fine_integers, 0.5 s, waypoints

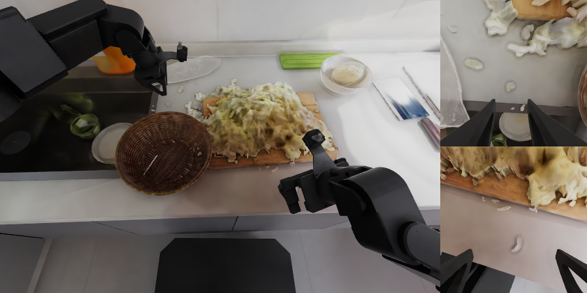R 369 -159 62, 41 15 -90, 35 -94 0, 99. L 651 193 74, 2 -19 -98, -99 -11 0, 38. Base. Camera 219 25 483, 50 0 -87, 1 -100 0
36907,-15857,6247,-29388,-5224,-6777,9926,65054,19283,7441,22358,-20093,2135,3834,0,0,0

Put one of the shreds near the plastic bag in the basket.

36928,-15883,6249,-29391,-5210,-6773,9926,65246,20704,3304,16450,-26655,41,3772,2,0,0
